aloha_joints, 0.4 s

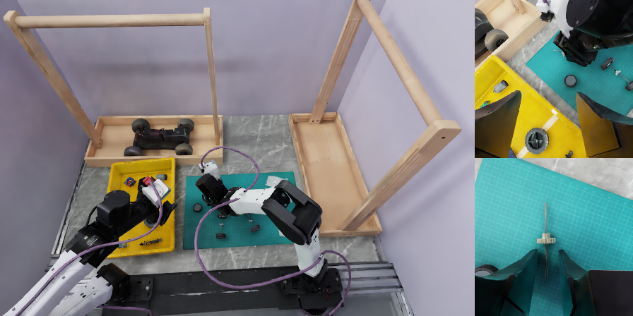R joints 50 112 61 4 23 21, 330 16 23, 70 25 -67, 35 -94 1, 26. L joints -34 39 35 -18 7 14, 225 143 217, 71 -61 -35, -69 -69 -19, 66. Camera -156 -49 972, 57 -3 -82, -5 -100 1
[-0.601, 0.679, 0.617, -0.311, 0.122, 0.243, 0.75, 0.878, 1.950, 1.064, 0.062, 0.396, 0.363, 0.30]

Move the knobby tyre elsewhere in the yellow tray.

[-0.599, 0.679, 0.617, -0.312, 0.129, 0.241, 0.75, 0.898, 1.866, 1.042, -0.009, 0.409, 0.378, 0.30]
